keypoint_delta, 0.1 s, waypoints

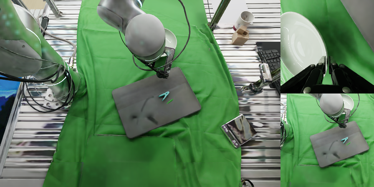R 62 662 466, 13 87 47, -23 49 -84, 4. Camera 726, -1 93 37, 100 1 0

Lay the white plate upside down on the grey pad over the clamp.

R499500500498503495500498503
